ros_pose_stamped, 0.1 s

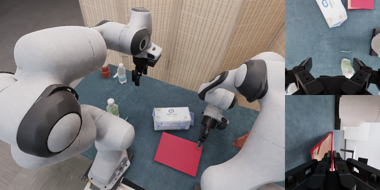R 242 -132 64, -92 7 -38, -38 -2 92, 4. L 321 248 316, -4 -2 -100, -100 -2 4, 85. Camera -196 -14 892, 57 28 -77, 44 -90 0
right_pose: {position: {x: 0.2419, y: -0.1324, z: 0.0641}, orientation: {x: 0.580, y: -0.593, z: -0.419, w: 0.369}}
right_gripper: {position: 0.0044}
left_pose: {position: {x: 0.3214, y: 0.2480, z: 0.3160}, orientation: {x: 0.715, y: -0.699, z: -0.007, w: 0.018}}
left_gripper: {position: 0.0849}

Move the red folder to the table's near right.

right_pose: {position: {x: 0.2694, y: -0.2113, z: 0.0596}, orientation: {x: 0.578, y: -0.579, z: -0.415, w: 0.398}}
right_gripper: {position: 0.0004}
